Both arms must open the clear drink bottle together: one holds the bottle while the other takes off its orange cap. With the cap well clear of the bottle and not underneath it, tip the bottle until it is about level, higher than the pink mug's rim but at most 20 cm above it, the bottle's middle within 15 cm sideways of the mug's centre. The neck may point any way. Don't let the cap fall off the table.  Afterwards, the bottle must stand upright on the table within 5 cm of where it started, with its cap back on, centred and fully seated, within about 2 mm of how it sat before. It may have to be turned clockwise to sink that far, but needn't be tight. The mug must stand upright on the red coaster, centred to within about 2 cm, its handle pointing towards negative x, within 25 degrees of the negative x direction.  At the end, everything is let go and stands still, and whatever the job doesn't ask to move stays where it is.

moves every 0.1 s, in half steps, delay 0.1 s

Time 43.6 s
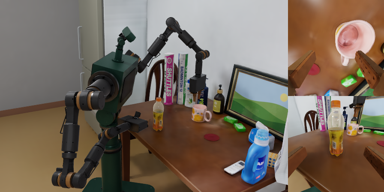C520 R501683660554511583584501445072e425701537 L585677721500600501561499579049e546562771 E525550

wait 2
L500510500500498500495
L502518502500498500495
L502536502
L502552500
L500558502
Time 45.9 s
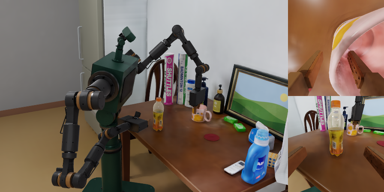C520 R501683660554511583584501445072e425701537 L586700721499600500560500580028e555573767 E525550

L500500500500500500484
L500498500500500500487
L500500500500500500491
L500500500500500500494
L500500500500500500495
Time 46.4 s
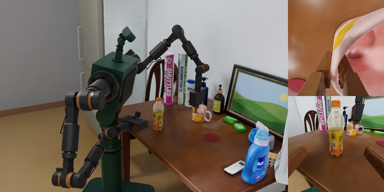C520 R501683660554511583584501445072e425701537 L586700721499600500560500580006e555573767 E525550

L500500500500500500495
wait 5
L500492500
L500486500
L500470498
L500456498500502498495
L501456465500536498495
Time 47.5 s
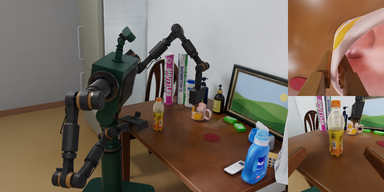C520 R501683660554511583584501445072e425701537 L586695722499600501560500580006e554572767 E525550

L499458434500568500495
L502478421498580500495
L505494415498588500495
L508500414500590500495
L511504415500588500495
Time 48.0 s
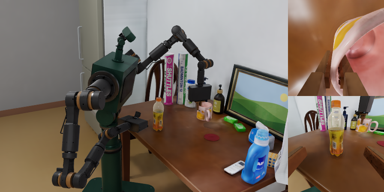C520 R501683661554511583584501445072e425701537 L587688704500600501598500522006e556576762 E525550

L519504416500588502495
L526504415500588502495
L530510414500586500495
L532514415500584500495
L522526441500556500495
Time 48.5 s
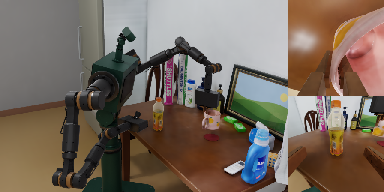C520 R501683661554511583584501445072e425701537 L595689682500600501579501439006e561592747 E525550

L509536467500528500495
L501530486500512502495
L499524496
L500516500
L500508500
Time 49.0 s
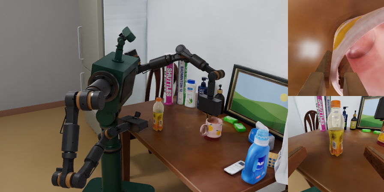C520 R501683660555511583584501445072e425701537 L596696674499600501564501423006e561602739 E525550

hold
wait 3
L500502500
L500504500
L500504500
L500504500
